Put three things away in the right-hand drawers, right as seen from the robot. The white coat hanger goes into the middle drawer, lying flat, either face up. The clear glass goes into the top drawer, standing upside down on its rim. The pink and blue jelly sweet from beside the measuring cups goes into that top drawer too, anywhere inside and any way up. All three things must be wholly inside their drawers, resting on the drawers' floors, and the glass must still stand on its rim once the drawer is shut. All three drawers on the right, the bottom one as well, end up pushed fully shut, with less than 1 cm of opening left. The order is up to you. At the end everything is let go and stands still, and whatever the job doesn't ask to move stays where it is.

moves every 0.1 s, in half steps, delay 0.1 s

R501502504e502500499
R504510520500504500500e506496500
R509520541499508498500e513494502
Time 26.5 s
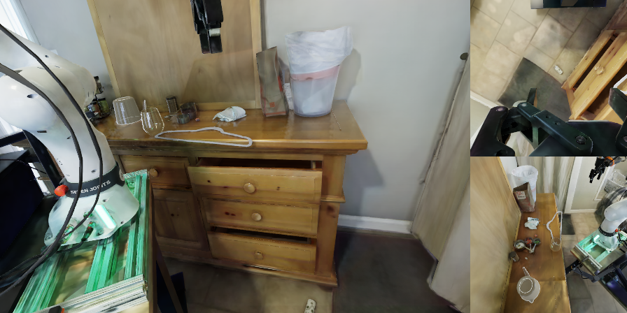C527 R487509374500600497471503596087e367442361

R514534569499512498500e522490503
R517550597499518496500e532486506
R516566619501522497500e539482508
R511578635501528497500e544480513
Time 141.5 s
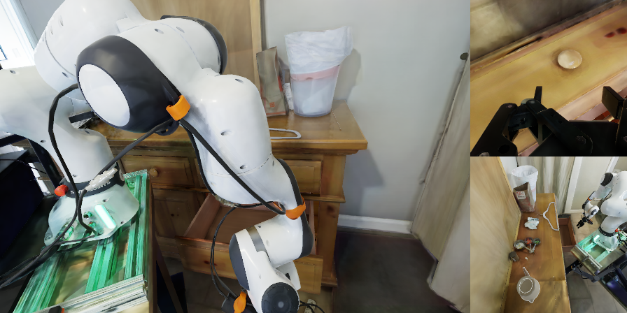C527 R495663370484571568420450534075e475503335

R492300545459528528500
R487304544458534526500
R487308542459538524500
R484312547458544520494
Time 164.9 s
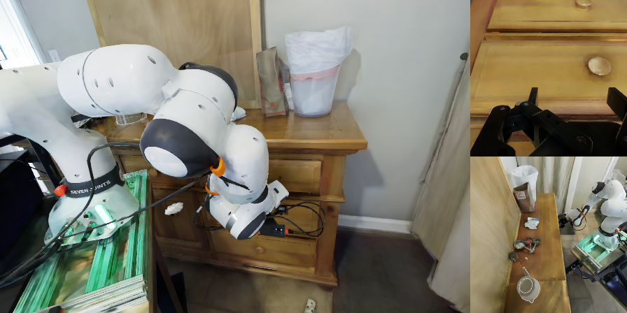C527 R517662428516578561403500526086e478528342

R496460442e471470432
R506480473
R511492494
R513494500
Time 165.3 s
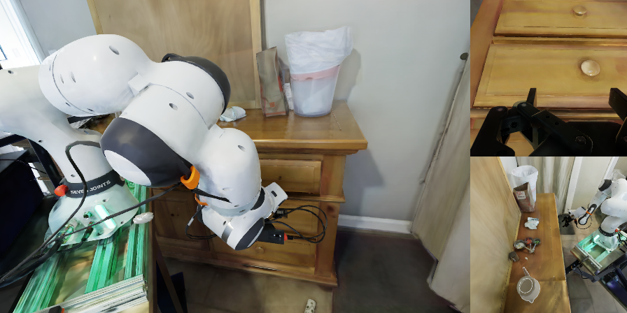C527 R514656419516577562403500525088e474523331

R516496497
R516498491
R515500489
R512502492
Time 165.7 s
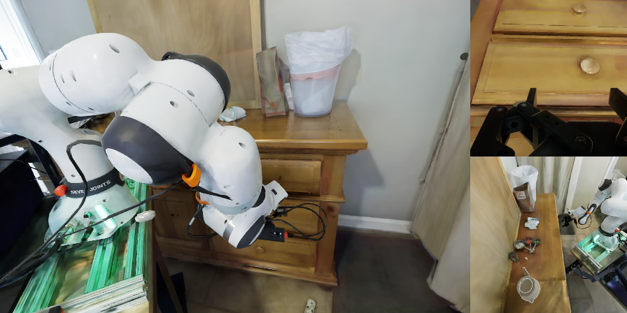C527 R514656420516577562403500524088e474523332

R507502496
hold
hold
hold
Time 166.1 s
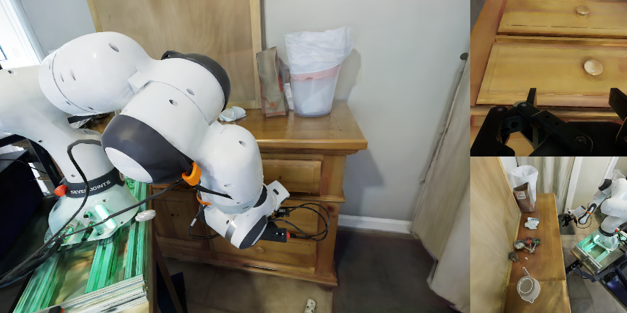C527 R516656419516577561403501524088e474522332

hold
hold
hold
hold
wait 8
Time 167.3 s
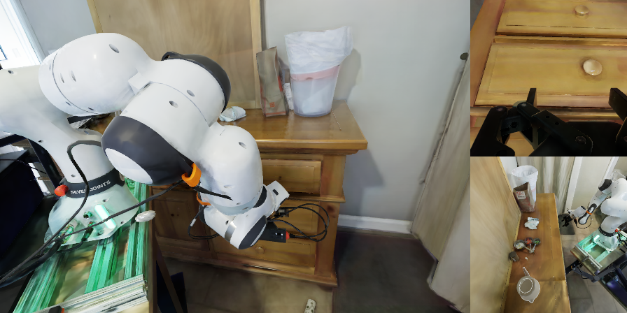C527 R515656419516577562403501524088e474523332

done
